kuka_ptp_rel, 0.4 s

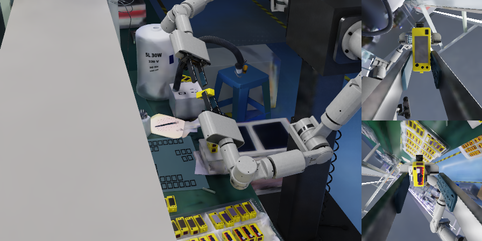R joints -7 75 3 -62 135 51 77, 474 14 348, -3 87 -50, -78 -33 -53, 42. L joints -114 -103 78 -67 -99 92 -52, 463 98 328, 7 -90 43, 78 32 53, 24. Camera 848 1415 1064, -18 -84 -52, -98 22 0

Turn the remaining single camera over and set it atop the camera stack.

R: PTP_REL {A1 -0.25, A2 0.43, A3 0.34, A4 0.53, A5 0.13, A6 0.44, A7 -0.88}
L: PTP_REL {A1 1.39, A2 0.65, A3 3.59, A4 -0.82, A5 -3.66, A6 -2.16, A7 -0.22}
L: GRIP(0.0)
